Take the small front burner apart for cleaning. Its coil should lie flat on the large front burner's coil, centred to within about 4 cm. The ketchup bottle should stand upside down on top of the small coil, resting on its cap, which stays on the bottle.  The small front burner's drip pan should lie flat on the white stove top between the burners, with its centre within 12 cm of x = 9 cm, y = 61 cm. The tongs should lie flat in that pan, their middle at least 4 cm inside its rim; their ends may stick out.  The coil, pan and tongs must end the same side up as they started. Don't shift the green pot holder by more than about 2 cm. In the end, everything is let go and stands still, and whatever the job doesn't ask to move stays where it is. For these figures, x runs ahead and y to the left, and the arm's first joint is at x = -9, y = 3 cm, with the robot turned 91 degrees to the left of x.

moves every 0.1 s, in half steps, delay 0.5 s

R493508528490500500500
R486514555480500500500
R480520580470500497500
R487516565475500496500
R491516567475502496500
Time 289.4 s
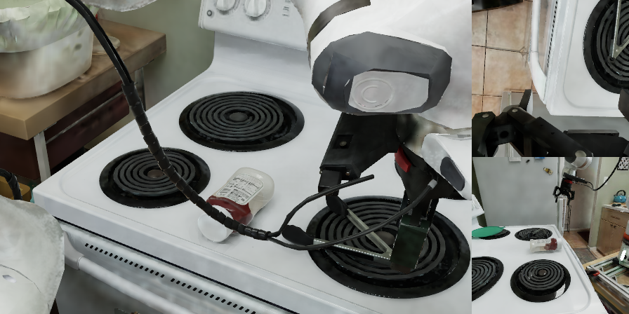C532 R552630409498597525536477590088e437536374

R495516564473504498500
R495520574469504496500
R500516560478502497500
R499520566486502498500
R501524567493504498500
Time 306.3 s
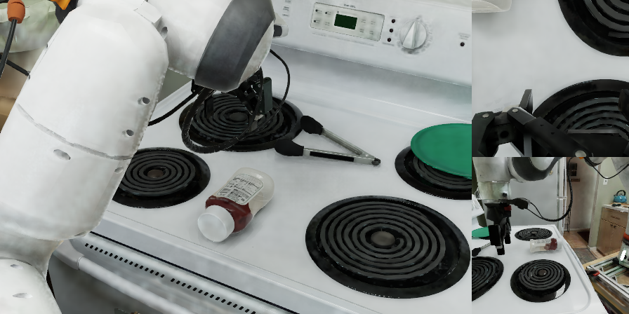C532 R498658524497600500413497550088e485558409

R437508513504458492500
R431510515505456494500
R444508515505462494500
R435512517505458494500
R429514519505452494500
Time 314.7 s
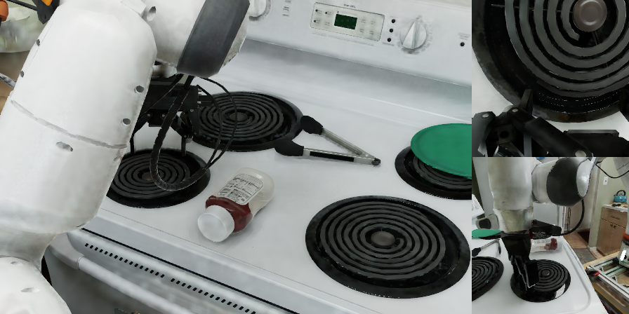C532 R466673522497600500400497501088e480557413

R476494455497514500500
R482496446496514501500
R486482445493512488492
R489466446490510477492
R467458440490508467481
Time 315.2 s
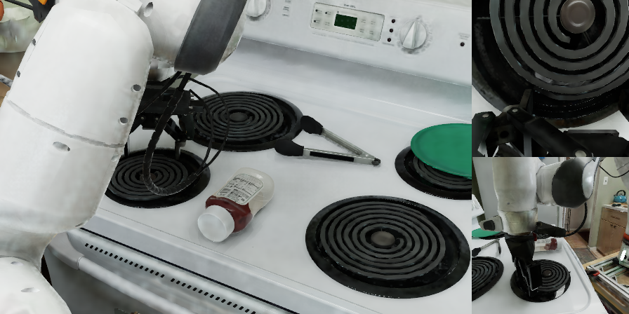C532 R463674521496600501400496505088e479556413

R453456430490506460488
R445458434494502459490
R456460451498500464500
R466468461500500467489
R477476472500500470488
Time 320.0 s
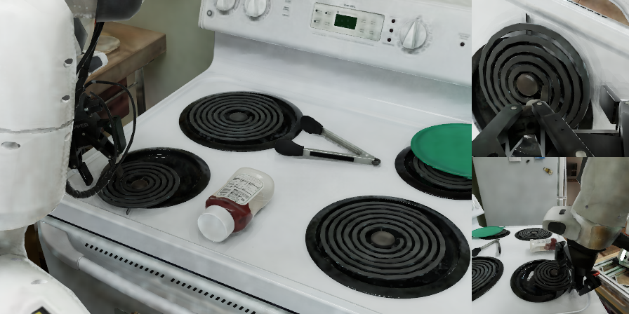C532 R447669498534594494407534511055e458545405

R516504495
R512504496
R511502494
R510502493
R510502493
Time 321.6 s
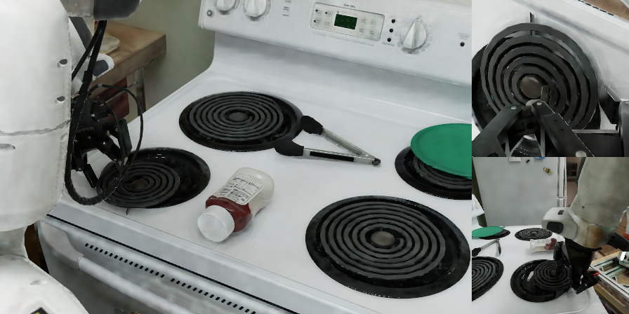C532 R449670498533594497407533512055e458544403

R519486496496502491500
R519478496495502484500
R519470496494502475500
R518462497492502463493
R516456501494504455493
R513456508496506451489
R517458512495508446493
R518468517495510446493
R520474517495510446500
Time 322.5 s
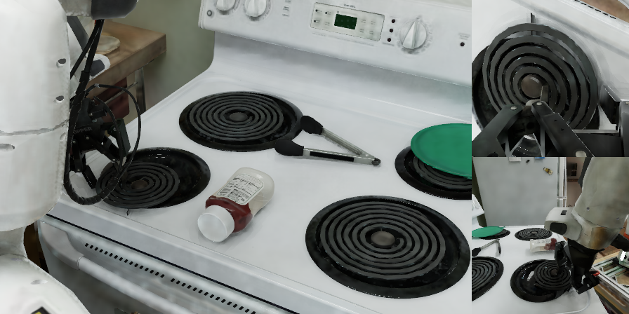C532 R449669497537593496408537510056e457544404

R520484517494510449495
R521490514494510449500
R522494513494512452494
R520498510495510456500
R507504512498510471500
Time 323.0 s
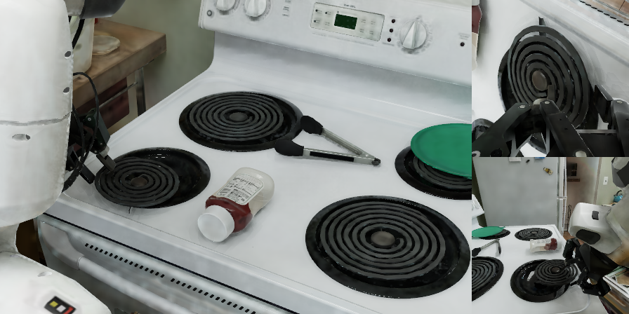C532 R447664496561579495421561507043e453546409

R492506513501508484500
R481504514502506493500
R476498515
R474496515
R472498513
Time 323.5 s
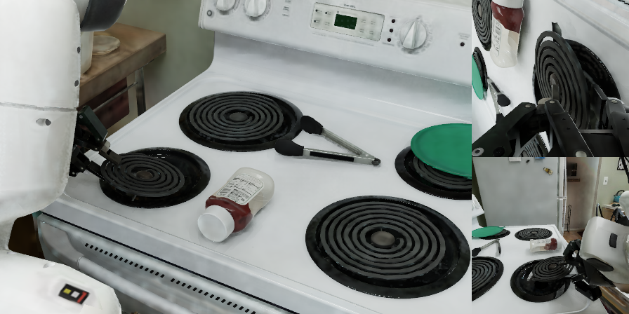C532 R452662496581558491442581505036e450553419

R472498513
R474502512
R482504509
R489504506
R498504501
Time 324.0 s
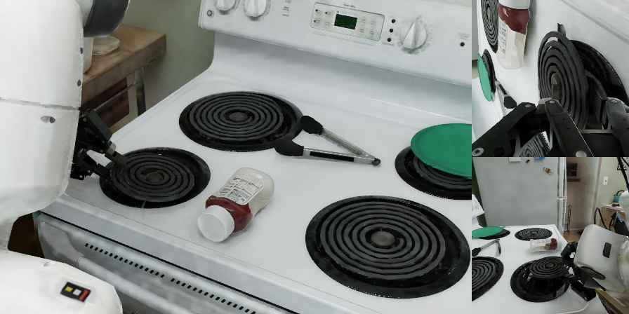C532 R454662496583555490446584505036e450555422

hold
R502502499
R503502498
hold
hold
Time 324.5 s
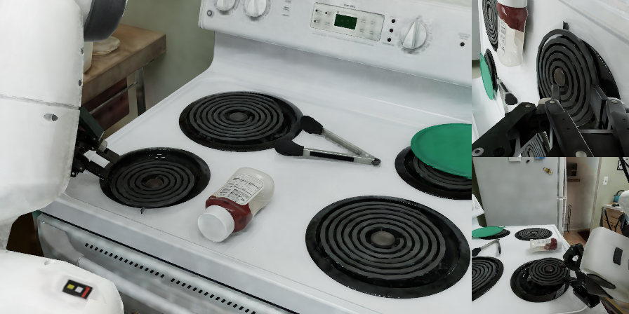C532 R450662498584554489447584507036e448557424

hold
hold
hold
hold
hold
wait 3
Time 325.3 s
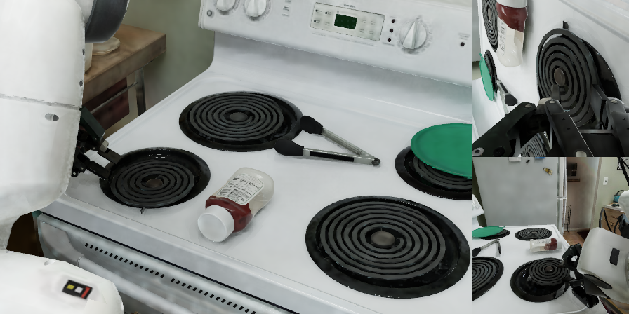C532 R451662498583554489447584507036e449557424

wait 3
R505496494502496516507
R512492486501494532507
R522484476501492542513
R530474463500494547507
R532472456500492547513
R530474450500492547507
R531482444500492547513
R532488443500492547507
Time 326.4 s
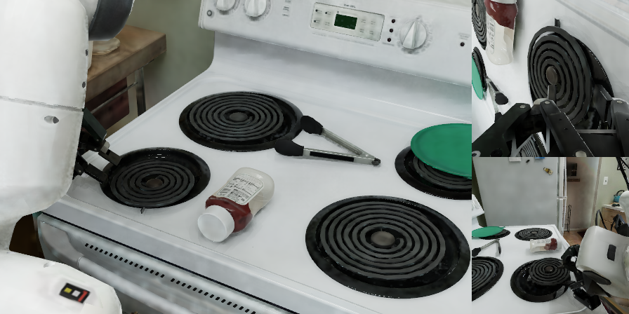C532 R451664498579561491439579507044e451555421

R535492444502492546513
R536496445505492546507
R537496450505492546513
R540496453506492545508
R538496457508492547513
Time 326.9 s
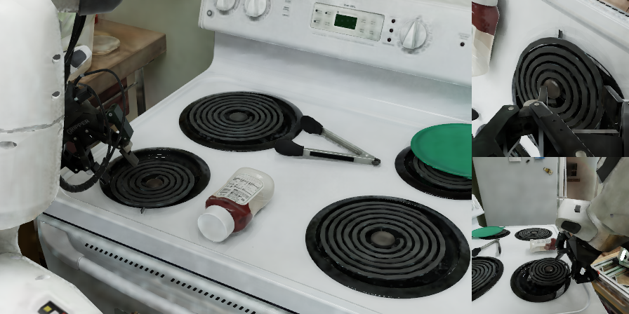C532 R456663493555583494417555503062e453543402

R536500461508492547507
R524496475507494532506
R514504485508494527500
R502510493505496524500
R498514494505496524500
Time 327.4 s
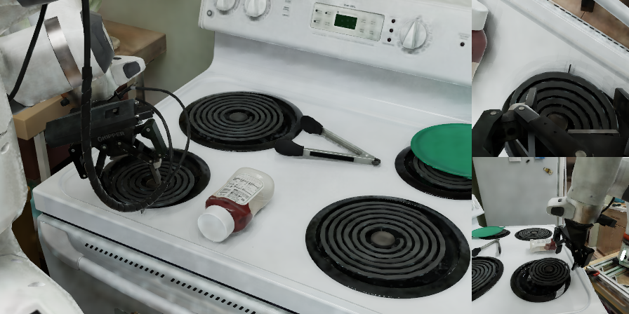C532 R463666484526596496404526499080e446537387

R499514498504496519500
R496514505505498514500
R490514510506498511500
R488514514504500509500
R488514514503500508500
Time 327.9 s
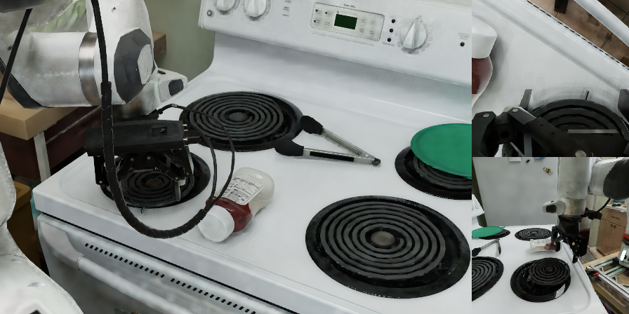C532 R468668478507600498400507496087e444536382

R489514516503500508500
R490510517503500508500
R492506516504500505500
R494502515
R494500515
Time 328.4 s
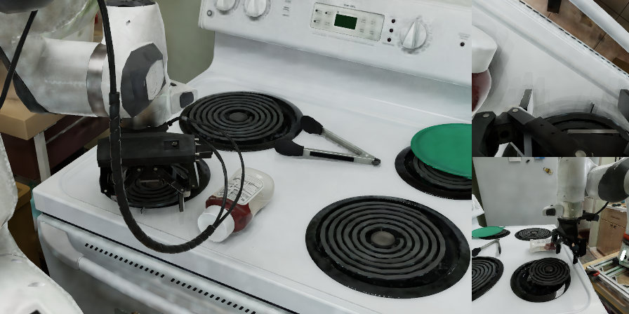C532 R469671476503600499400503495087e446537383

R495498514
R495498514
R495498514
R494498512
R494498509
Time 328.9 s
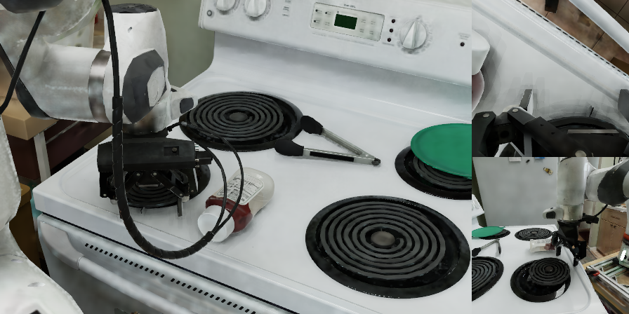C532 R469673476502600499400502495087e447537384

R496498508
R498498507
hold
hold
hold
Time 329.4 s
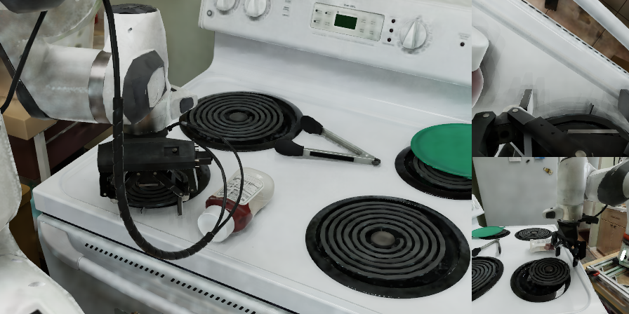C532 R468673477501600500400501495087e447537384

hold
hold
hold
hold
hold
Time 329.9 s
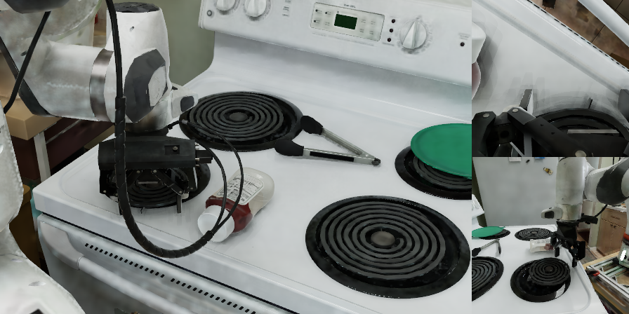C532 R468673478500600501400500495087e448537385

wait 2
R501500504
R500502513
R498502521
R499502526
R498504531
R498504534
R500504537
R500504540
R498506541
R498506541
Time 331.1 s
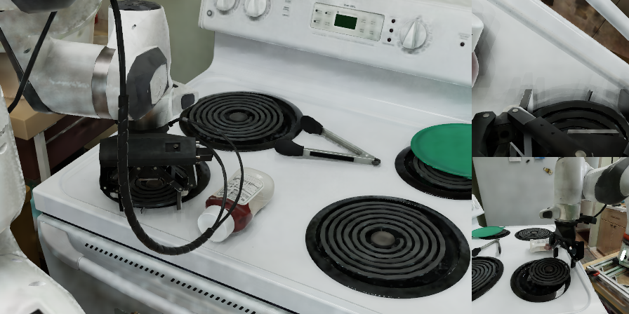C532 R468673481499600501400499495087e449537386

R497506542
R497506542
R498506544
R500506543
R500508543
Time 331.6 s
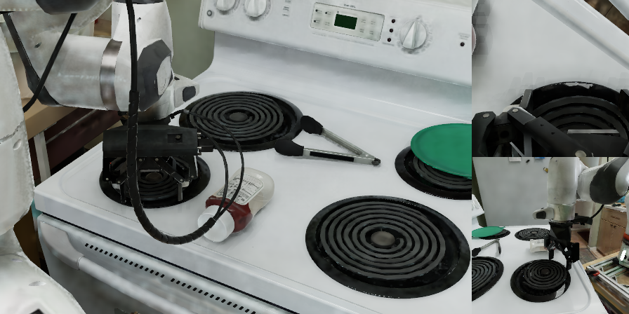C532 R468672487499600501400499494087e453539390

R500508547
R499510556
R499512556
R498510551
R499510546
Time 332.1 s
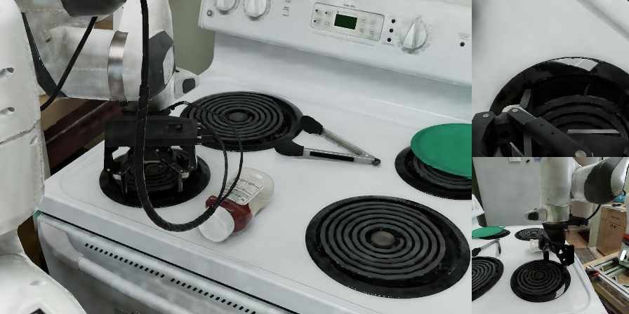C532 R467672493499600500400499493087e457540395

R498510544
R500510543
R500510543
R502510543
R502510543
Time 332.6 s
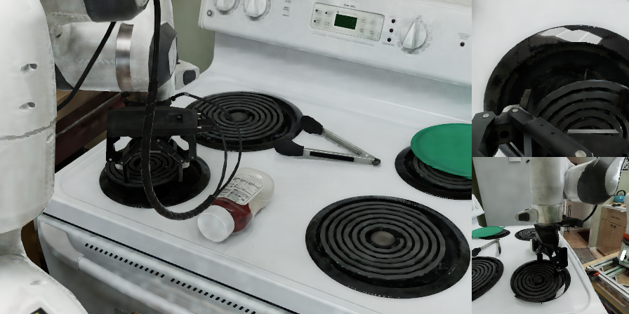C532 R467672500499600501400499494087e460543399

R504510542
R504510542
R505508544
R504508545496504495500
R504508545496504495500
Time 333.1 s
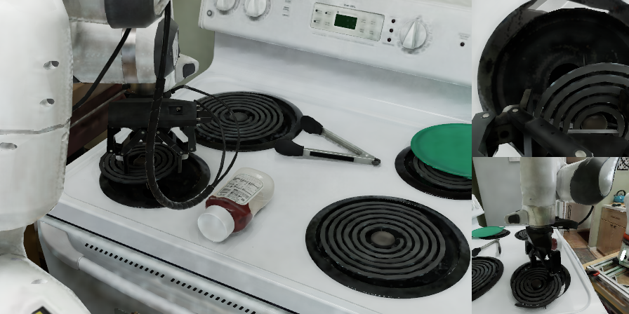C532 R466672507498600501400498494087e463546404

R505508544498504494500
R505508544498502494500
R508502527498502494500
R509496508498504494500
R506474505501492484492
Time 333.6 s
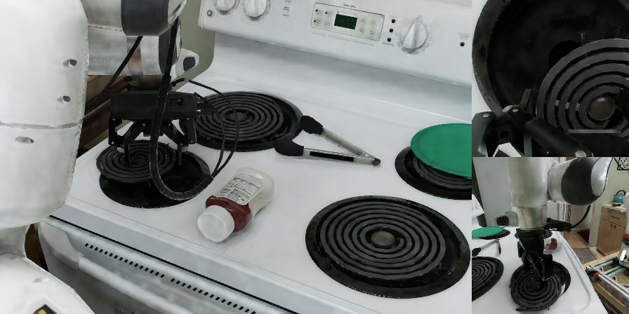C532 R465672513498600501400498494087e466548408

R500452507504480475492
R480448523506470468486
R460454530506468465493
R460464530506472468493
R466476528506478471491
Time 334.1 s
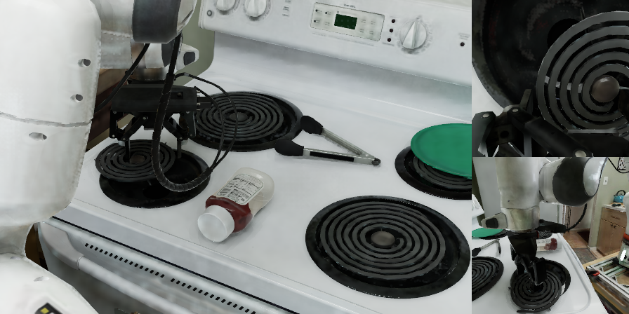C532 R465672519497600500400497494087e467551412

R478484527505482474491
R488490527505484476491
R491494524504486479500
R495498524504490482500
R500500520505494486500
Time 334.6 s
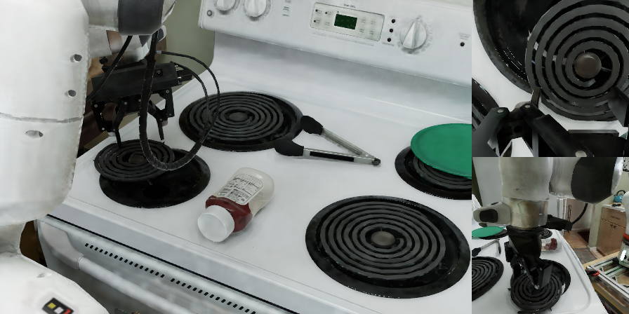C532 R458666524511599505404512476072e462550413

R502502519504492485493
R502502519505490484493
R497504520507486480494
R493504520507486480500
R496502518506490485500
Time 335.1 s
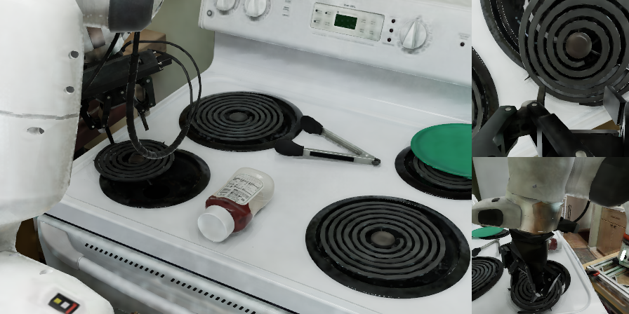C532 R453664528520598509409522465062e459551414

R498502514507496490500
R507500512505500494500
R508500511505502494500
R508500511505502494500
R506500511505502494500
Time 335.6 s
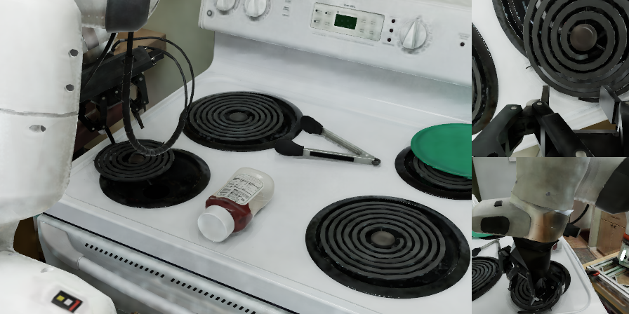C532 R451665529527596513414530457055e458551415

R502500509505502496500
R500502507
R499502506
hold
hold
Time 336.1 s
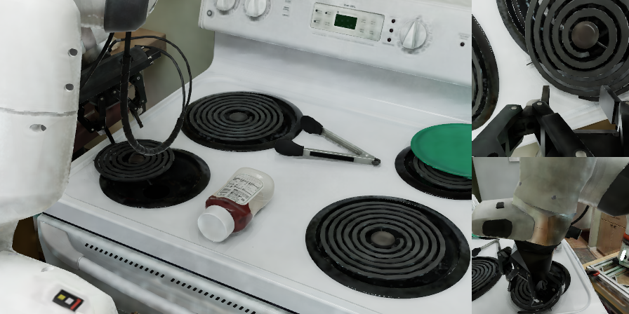C532 R452665530529595514416532457055e458551416

hold
hold
hold
R494498475495486506500
R490496450487474512500
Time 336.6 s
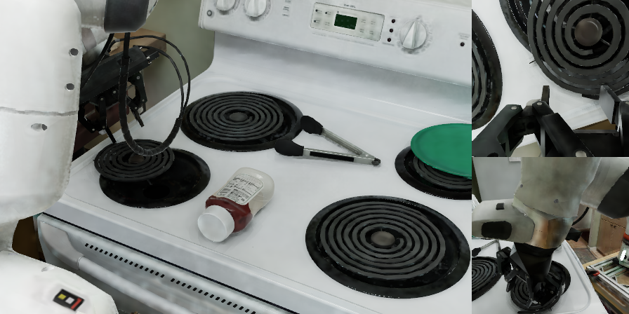C532 R452665531530594515416534458055e458552416

R488496424480462517500
R488490404477458522500
R487484392477456522500
R485482386477454522500
R483484380478454521500
R482488376478454521500
R482492373478454521500
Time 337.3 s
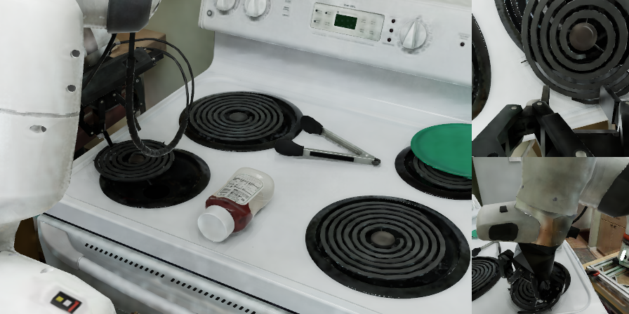C532 R450666528524596513420527447055e459551414

R484496372479454518500
R489496398484466512500
R491494402484470512500
R490494407484472512500
R490492410484472512500
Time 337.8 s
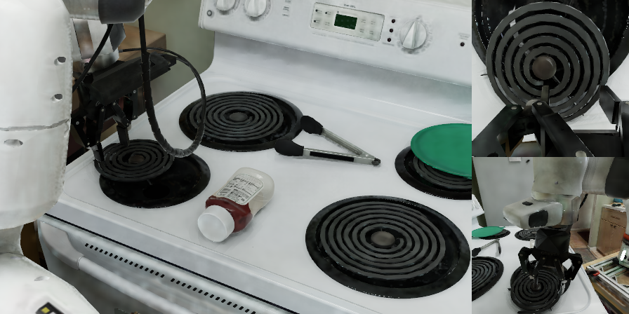C532 R447665512507600503435507424055e459545405

R493492425486478508500
R495502444489486506500
R496512458492492503500
R496512465495496504500
R497516472495496504500
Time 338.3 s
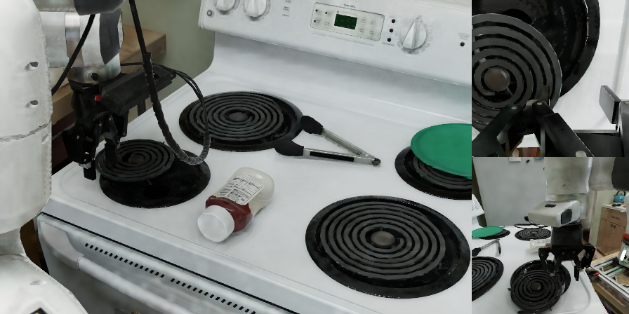C532 R445665498498600496452495412055e455541398

R496516478
R497514482
R498516487
R499516488
R500518490
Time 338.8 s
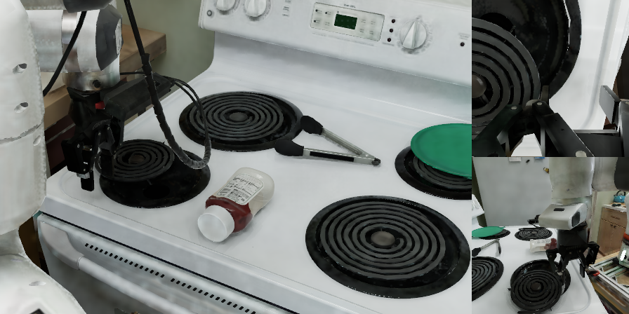C532 R445667493497600491458491410055e454540396

R500518490
R501518492
R503516490
R503512490
R503508490
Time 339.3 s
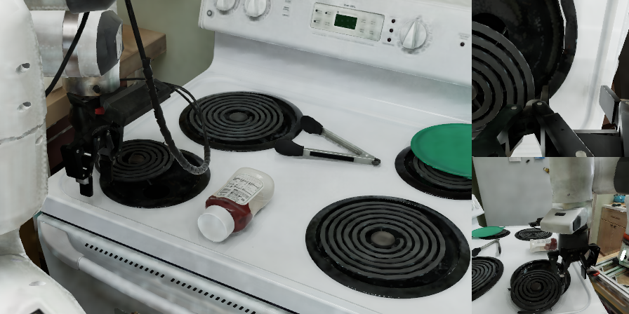C532 R444669491496599490458489410055e454541396

R503506490
R503506490
R503504490
R503504490
R503504490
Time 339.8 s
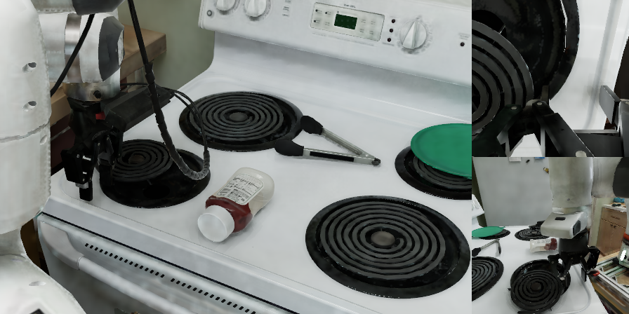C532 R444671491496599490459489410055e455541397

R503504490
R503504490
R503504490
R501504492
R502504493
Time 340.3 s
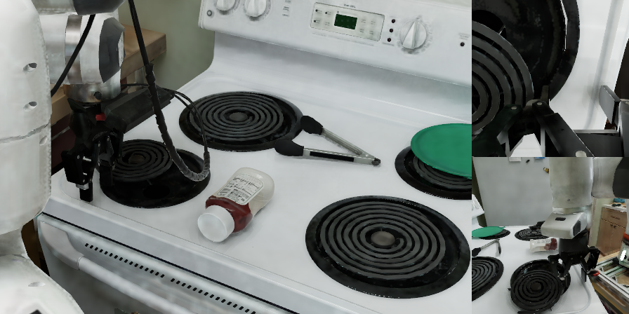C532 R444671491495599490459489409055e455541397

R501504494
R501504494
R501504494
R501504494
R501504494
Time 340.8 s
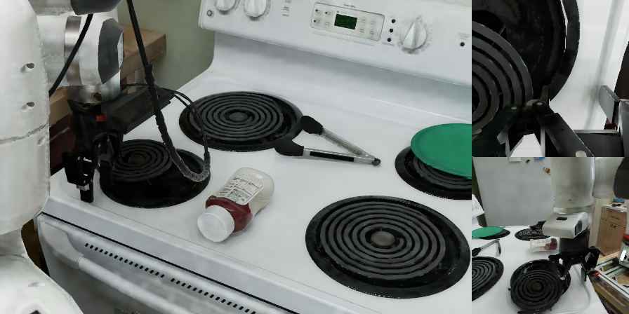C532 R444671491496600491460490409055e455541397

R501504494
R501504494
R501504494
R501504494
R502500499
R504496505
R506496508
R507496512
R510496517
R512496523
R513496528
R511496534
R510496537
R510496540
R510496543
R510496543
R507496542497504502500
R507496542497504502500
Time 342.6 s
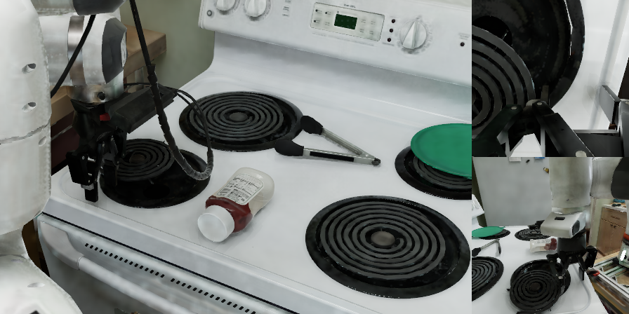C532 R446671492497600491461491409055e456541397

R507496542497504502500
R505496544497506502500
R505496544497506502500
R505496544497506502500
R505496544497506502500
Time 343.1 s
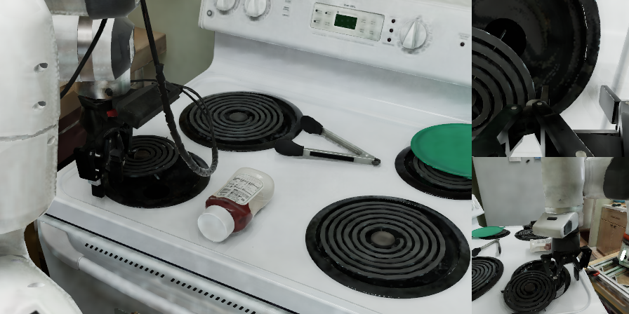C532 R448671495497600491461491408055e458542399

R505496544
R505498544
R505498544
R505498544
R505498544
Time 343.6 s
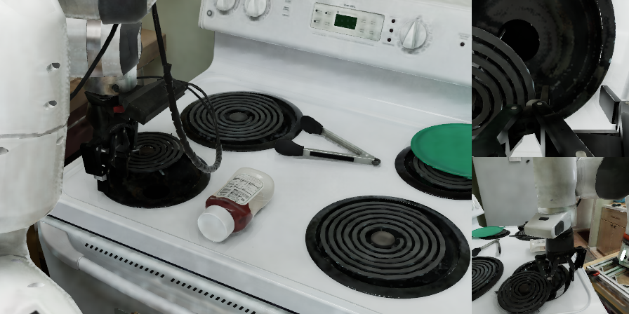C532 R450671498496600491461491408055e461544402

R505498544
R505498544
R505498544
R505498544
R506498545
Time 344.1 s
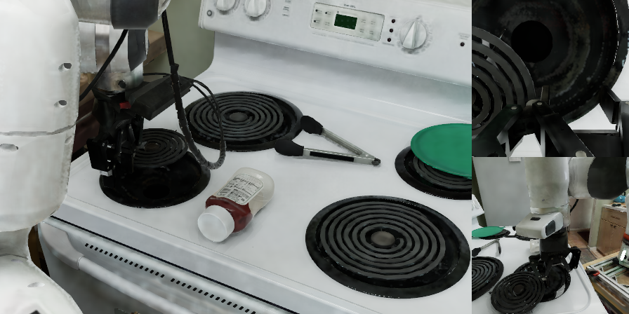C532 R452671502496600491461490408055e463546404

R506498545
R506498545
R508498547
R508498547
R510498553
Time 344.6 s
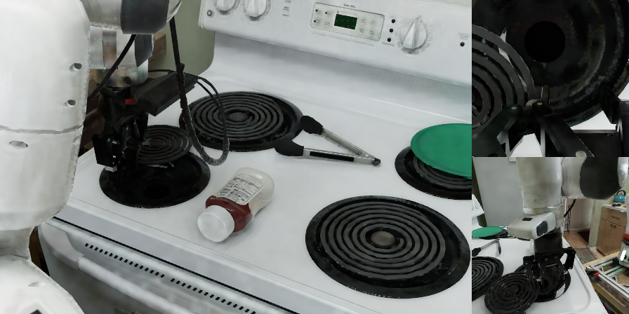C532 R453671505496600491461490408055e465547406

R511500557
R511500557503506500500
R509500556504506499500
R506500551504506499500
R503500548504506499500
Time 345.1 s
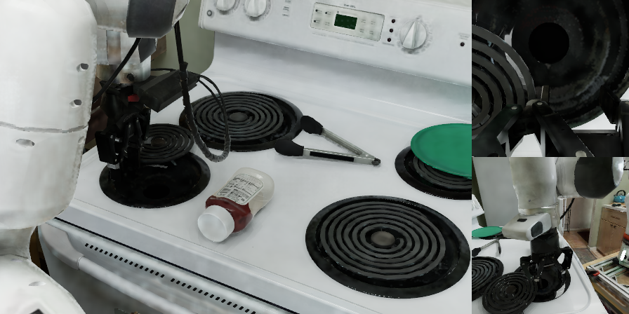C532 R454671506496599489461488409055e466548408

R503500548504504499500
R503500548504504499500
R503500548504506502500
R503500548504506502500
R502500549504506502500
